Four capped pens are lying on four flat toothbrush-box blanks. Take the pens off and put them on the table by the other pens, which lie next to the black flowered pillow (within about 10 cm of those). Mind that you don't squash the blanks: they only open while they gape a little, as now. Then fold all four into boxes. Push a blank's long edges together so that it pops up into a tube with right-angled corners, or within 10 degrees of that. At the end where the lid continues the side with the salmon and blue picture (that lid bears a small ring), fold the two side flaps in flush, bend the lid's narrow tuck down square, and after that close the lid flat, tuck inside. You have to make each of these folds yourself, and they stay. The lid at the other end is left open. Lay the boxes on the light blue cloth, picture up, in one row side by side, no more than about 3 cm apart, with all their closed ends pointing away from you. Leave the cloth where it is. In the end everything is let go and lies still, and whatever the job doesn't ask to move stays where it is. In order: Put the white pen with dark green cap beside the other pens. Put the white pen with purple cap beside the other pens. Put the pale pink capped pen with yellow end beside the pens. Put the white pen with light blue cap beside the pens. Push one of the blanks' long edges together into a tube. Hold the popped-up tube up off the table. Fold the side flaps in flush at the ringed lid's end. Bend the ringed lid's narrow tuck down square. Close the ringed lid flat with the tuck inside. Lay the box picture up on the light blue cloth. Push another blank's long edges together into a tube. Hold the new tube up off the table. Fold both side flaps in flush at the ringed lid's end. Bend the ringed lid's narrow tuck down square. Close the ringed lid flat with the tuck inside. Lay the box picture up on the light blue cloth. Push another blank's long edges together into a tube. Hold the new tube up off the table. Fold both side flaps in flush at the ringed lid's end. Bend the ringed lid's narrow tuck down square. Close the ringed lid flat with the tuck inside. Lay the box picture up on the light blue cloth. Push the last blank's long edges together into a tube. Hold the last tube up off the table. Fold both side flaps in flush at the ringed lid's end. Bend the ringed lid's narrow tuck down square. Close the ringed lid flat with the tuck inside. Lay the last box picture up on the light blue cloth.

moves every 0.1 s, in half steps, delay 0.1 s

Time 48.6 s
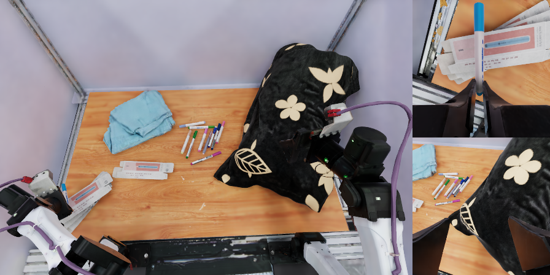C561 R564644328466540585594513531088 L383705288477588542587500548012

hold
hold
L509486509500504500490
L519472518502508500490
L548462542502514500490
L577460561502520500490
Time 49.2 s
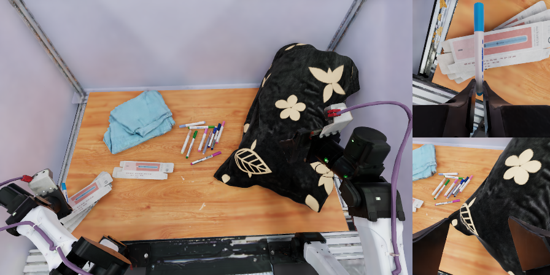C561 R564644328466540585594513531088 L383702290477587544589500546012

L613468582500524498490
L629476590496522498490
L634486596496518498490
L628492598496514500490
L622502601496510502490
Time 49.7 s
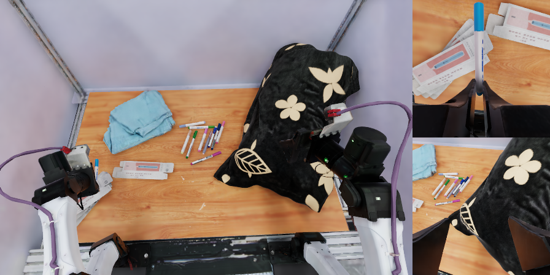C561 R564644328466540585594513531088 L409696308492586550598499518012

L617506611500508504490
L616508623506510505490
L617508631510510505490
L619514635512514503490
L624520638514516503490
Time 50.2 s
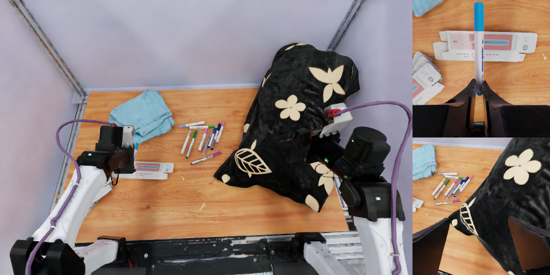C561 R564644328466540585594513531088 L433698325501589546600499499012

L625534634514518503490
L627544632514520501490
L614556619514520501490
L601564605514520501490
L573568579514516501490
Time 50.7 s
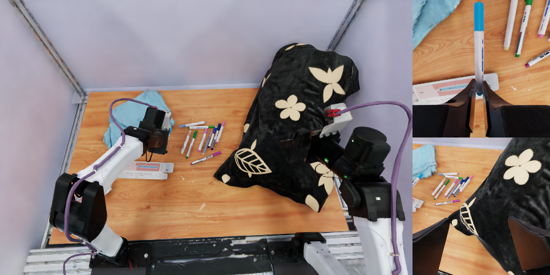C561 R564644328466540585594513531088 L460707348511588546598499480012

L557566563514512501490
L534554543512508501490
L523544534512504499490
L516532525512502499490
L513528517510502501490
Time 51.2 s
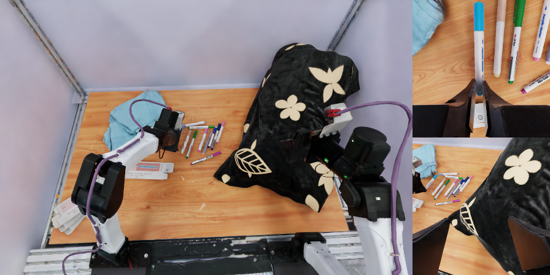C561 R564644328466540585594513531088 L467718356513587547597500474012

L509534507
L504542498
L503542492
L503540490
L503534490
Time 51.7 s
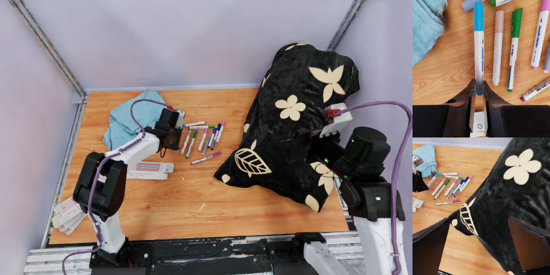C561 R564644328466540585594513531088 L469718359515585551597499474012

L503532490
L503532490
L501532490
L501530490
L499518494
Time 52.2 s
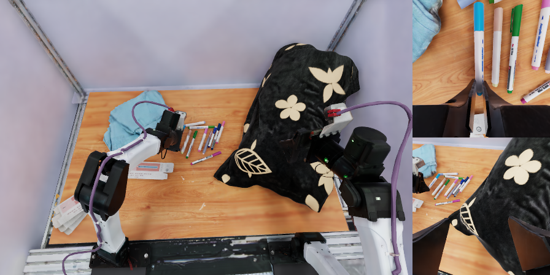C561 R564644328466540585594513531088 L469721358515585550596499473012

L498504502
L497496506
L497494506
L498496502
hold
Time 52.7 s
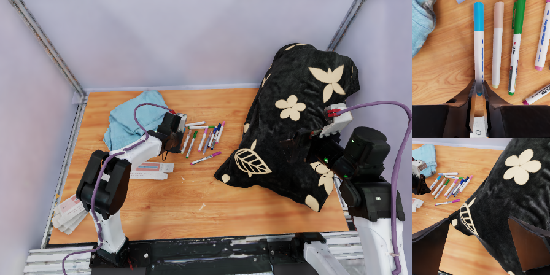C561 R564644328466540585594513531088 L469723358514585550596500473012

hold
hold
hold
L500498500500500500514
L500498500500500500512
L500498500500500500510
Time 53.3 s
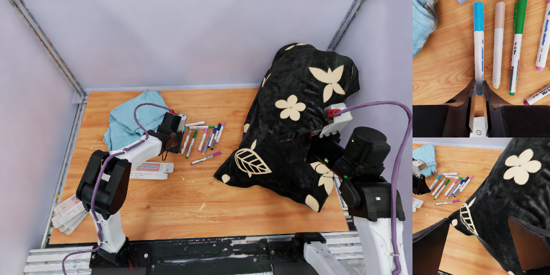C561 R564644328466540585594513531088 L469723358513585550596501473018

hold
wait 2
L500484500
L500472500
L498454498498502500500
L498436500500504500500
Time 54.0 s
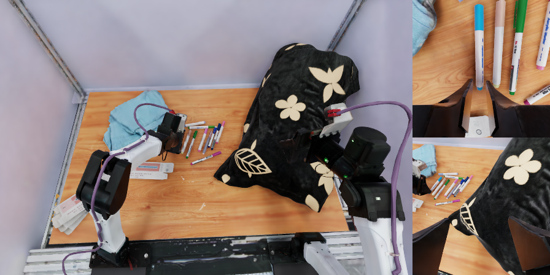C561 R564644328466540585594513531088 L469723357513586549596501473023

L494416497500522500500
L489404491500538500500
L472400475496558502540
L459404460492572503540
L443418443489582507540
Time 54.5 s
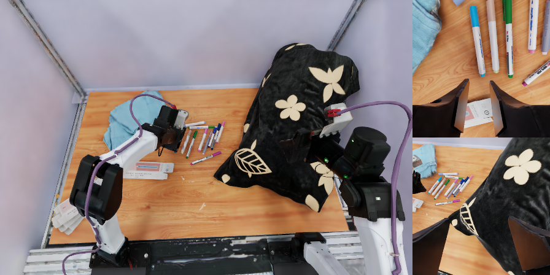C561 R564644328466540585594513531088 L467712356518587545590504457048

L440432430487590509527
L441450418487594509522
L441460416489596509510
L439478414491596509500
L439492412491596509500
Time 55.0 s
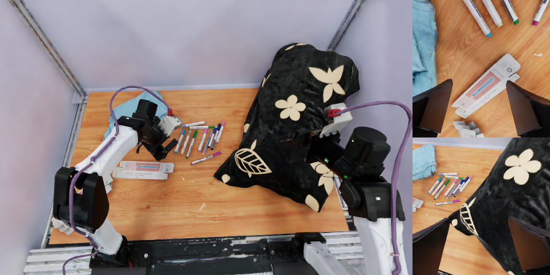C561 R564644328466540585594513531088 L454704346527592528559507420087

L449518415491590507500
L457538418489584507500
L476546436490570503500
L488540453494560501500
L499528470496544498500
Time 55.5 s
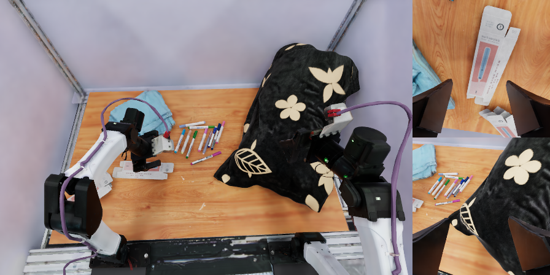C561 R564644328466540585594513531088 L443708336528595511515507401087

L502524474496534496500
L504516480495520493500
L504512482495512493500
L505508484493506491500
L506508482493502491500
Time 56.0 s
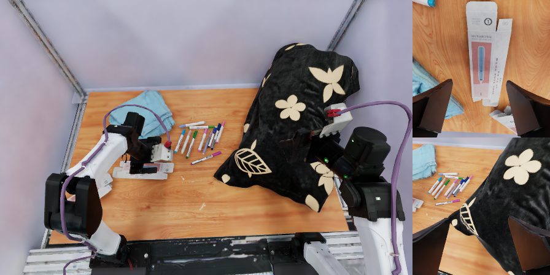C561 R564644328466540585594513531088 L442711334527596508497509400087

L506508482493500491500
L504510482491500491500
L504508482493500493500
L503504486493500493500
L505504486494500495500
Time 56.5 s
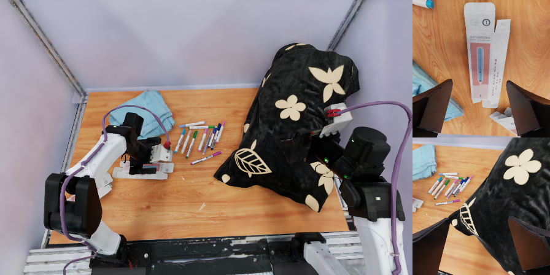C561 R564644328466540585594513531088 L443711334530595506497508400087

L503502490
L501502492
L499502494
L498502496
hold
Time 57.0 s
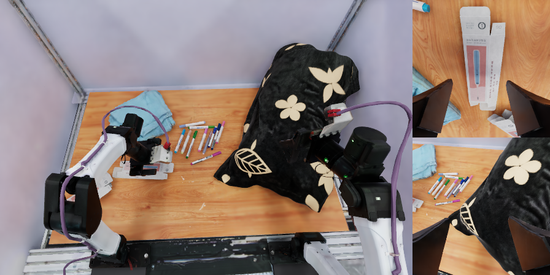C561 R564644328466540585594513531088 L443712332532595505497506400087

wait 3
L498506502
L498512500
L500514502
L499516506
L501518512
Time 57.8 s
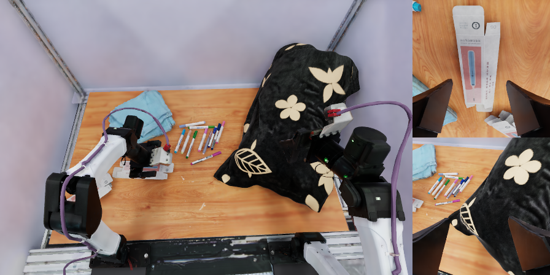C561 R564644328466540585594513531088 L443713330531595502497504400087

L501518514
L501522512
L501522514
L501522514
L503522516
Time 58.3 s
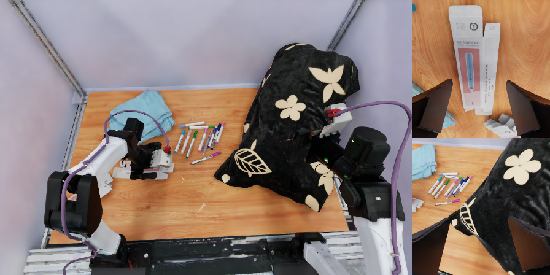C561 R564644328466540585594513531088 L443716330531595502497503400087

L503522516
L501520516
L501520514
L501522514
L501522514
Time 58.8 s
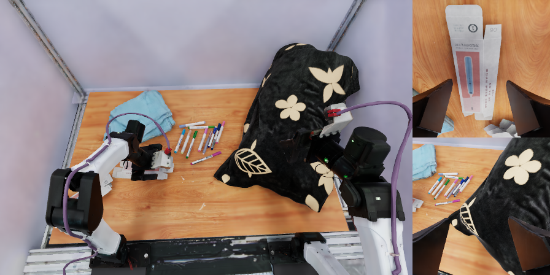C561 R564644328466540585594513531088 L443719330531595502497504400087

L501522514
L501522516
L503518516
L501520516
L501520514
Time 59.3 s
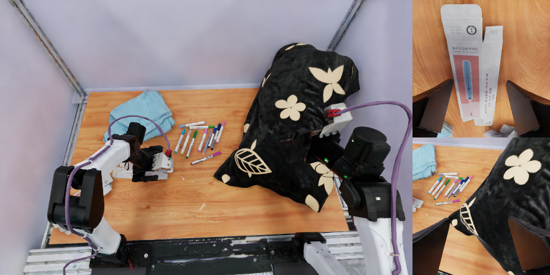C561 R564644328466540585594513531088 L443723330531595502497503400087

L501522514
L501522514
L501522514
L501522514
L500500500500500500500
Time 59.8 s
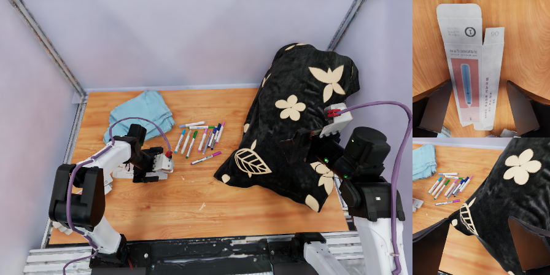C561 R564644328466540585594513531088 L443725330531595502497503400087

hold
L500498500
hold
L500498500500500500482
L500498500500500500482
L500498500500500500487
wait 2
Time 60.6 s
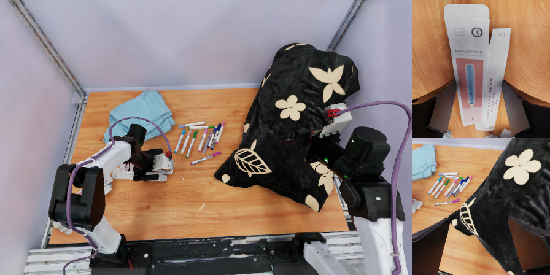C561 R564644328466540585594513531088 L443725330531595502497503400073

hold
L500494500512500499507
L500488500524500500500
L500482500536500499500
L501478506542500500500
L502480522548500500490
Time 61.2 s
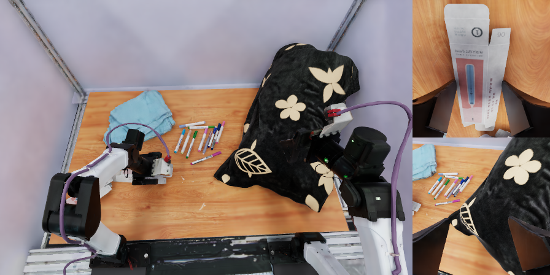C561 R564644328466540585594513531088 L443724326532594509497510401073

L501484532552500501490
L501486536542498502490
L501490538532498503482
L500492540522498504484
L501494534516498503488
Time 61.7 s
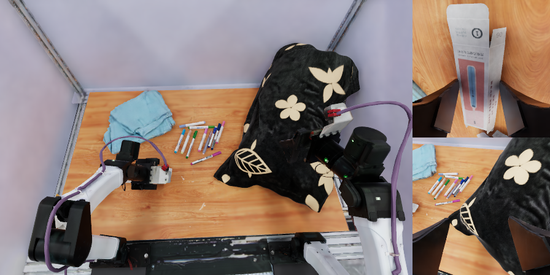C561 R564644328466540585594513531088 L443723326534590526497528404062

L500496524512498505494
L498498518510500505500
L499498516508500505500
L499498512
L499498508
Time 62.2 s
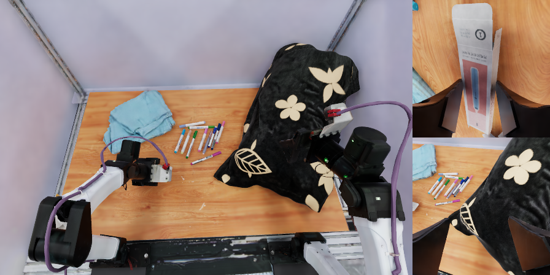C561 R564644328466540585594513531088 L443722329533589531497533406053

hold
hold
hold
hold
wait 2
R479500482507488507500 L500500500495500493510
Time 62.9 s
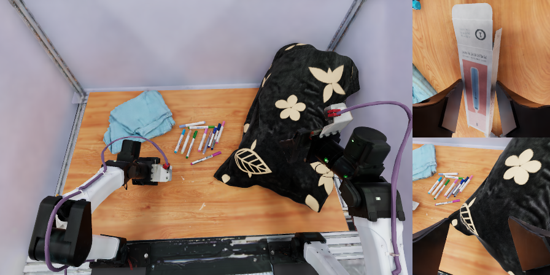C561 R564644328466540585594513531088 L442722330532589532497534406053

R459500464515474513500 L500502500489502487510
R440502451521462518500 L500502498473504469507
R429488440526454522500 L500500496458508452500
R425478443530452525495 L501502490445512441500
R423482445530450525495 L508500479442518435500
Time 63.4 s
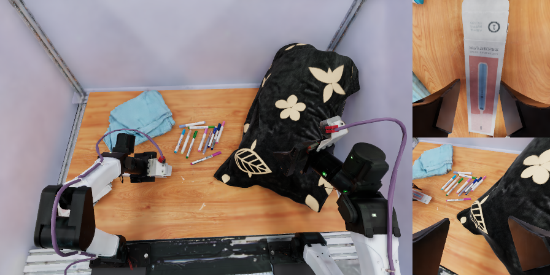C561 R558646320452530582588515546088 L440723332542588522502524403062

R421486445528450527494 L519498468451518443500
R421486443526450526500 L522496460464516455500
R419480439528448527500 L522494460479514470492
R421478437530448527500 L519492464484510480492
R425480435530450525500 L517492471489508485478
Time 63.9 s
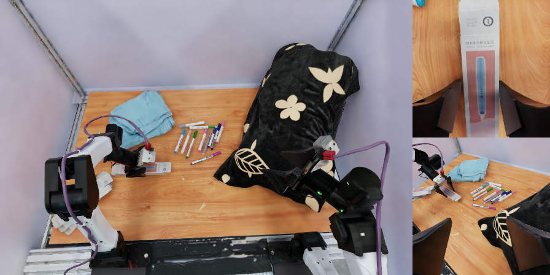C561 R545646310428510569569517570082 L440724332563578502500502400058

R427480435528450525500 L512490481493504489483
R430476434528452525495 L515472485495504490489
R431478436528454527495 L521454488495502490491
R434480434530454527495 L531420485496492482491
R437478436530456527500 L541390488500482476491
